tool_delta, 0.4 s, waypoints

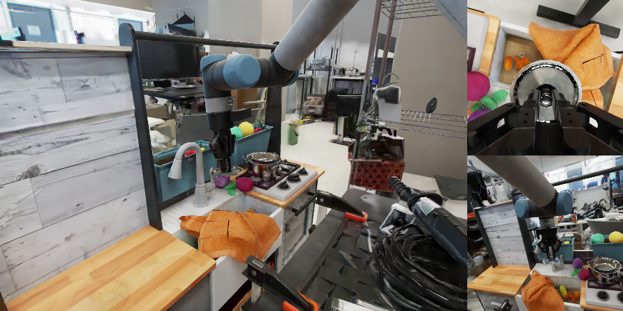R -23 287 723, 10 99 -11, -40 -6 -91, 16. Camera 550, 0 34 94, 100 0 0

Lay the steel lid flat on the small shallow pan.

R535303478503486528485
